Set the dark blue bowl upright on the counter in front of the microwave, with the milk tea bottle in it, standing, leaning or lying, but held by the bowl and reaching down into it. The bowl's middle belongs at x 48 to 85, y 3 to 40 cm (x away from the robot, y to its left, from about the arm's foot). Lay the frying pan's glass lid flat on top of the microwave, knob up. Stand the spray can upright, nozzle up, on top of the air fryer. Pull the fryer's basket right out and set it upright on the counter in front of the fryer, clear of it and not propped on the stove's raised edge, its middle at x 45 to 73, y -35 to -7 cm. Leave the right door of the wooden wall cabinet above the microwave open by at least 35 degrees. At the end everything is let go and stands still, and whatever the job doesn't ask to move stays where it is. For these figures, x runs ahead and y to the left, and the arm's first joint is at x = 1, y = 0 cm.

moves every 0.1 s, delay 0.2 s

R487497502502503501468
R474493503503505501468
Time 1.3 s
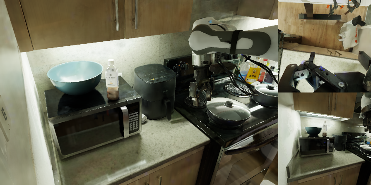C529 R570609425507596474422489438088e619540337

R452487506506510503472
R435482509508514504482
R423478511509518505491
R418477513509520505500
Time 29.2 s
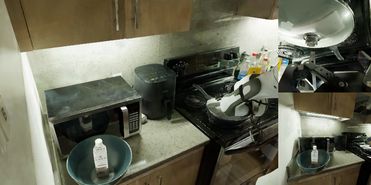C529 R627643491505571570400501505088e619542354

R526503511499505502500
R513501507499503502500
R504499504
R498498502
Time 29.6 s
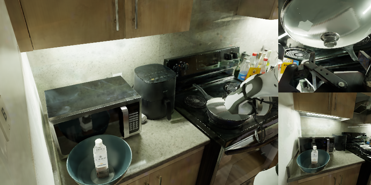C529 R642646496510571569401501514088e621544360

R497497501
R497496500
R498497500
R499497499
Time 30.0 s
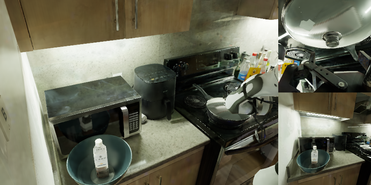C529 R642646497510571569401501514088e622545361

R499497499
R499498498
R500498498
R500498498
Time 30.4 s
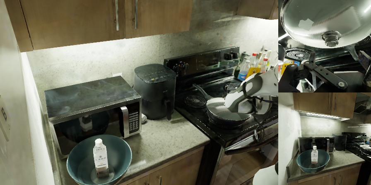C529 R642646497510572569401500514088e622544361

R500498498
R499499498
R499500498
R499501498
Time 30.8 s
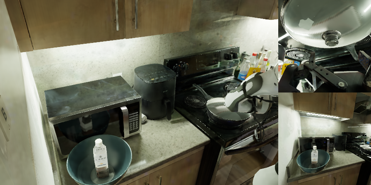C529 R642645497510572569401500515088e622544361

R499501498
R499501498
R499501498
R499501498
R499501498
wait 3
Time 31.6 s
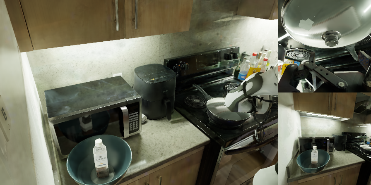C529 R642645497510572568401500514088e622544361

hold
hold
hold
hold
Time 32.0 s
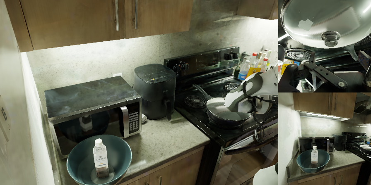C529 R642645496510572568401500514088e622544360

hold
hold
R501506506501500500478
R502512511501500500478
R504521519501500500482
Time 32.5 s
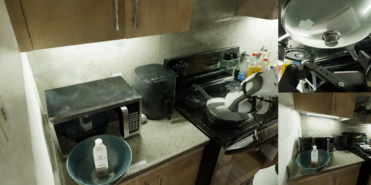C529 R642645496510572568401500514086e622544361

R505529527501500500492
R506532534
R507534539
R507530538
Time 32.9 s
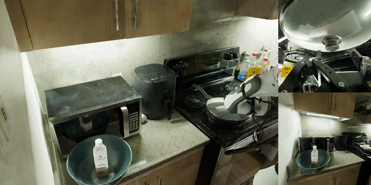C529 R642650497510573567401500515066e623546364

R506525534
R505516527
R504508521
R503503517
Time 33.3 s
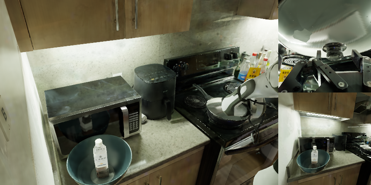C529 R643658504510574567401500515066e624550373

R502501514
R502501512
R502503511
R502503510
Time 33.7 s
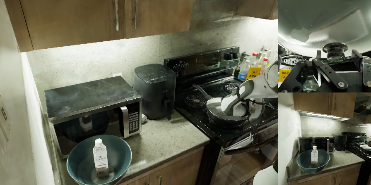C529 R644659506510573568401500515066e625552376

R501503507
R501502505
R500500502
hold
